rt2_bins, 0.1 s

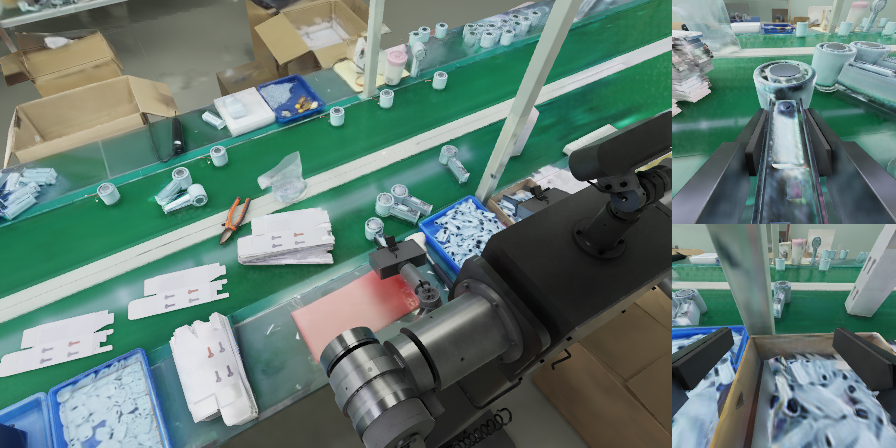R 365 -419 125, 92 0 -39, 0 -100 0, 80. L 471 22 38, 92 -12 -37, -13 -99 0, 27. Camera -120 513 1137, 52 -29 -80, -48 -88 0

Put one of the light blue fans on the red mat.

0 128 128 128 128 128 128 0 128 128 132 128 128 128 255
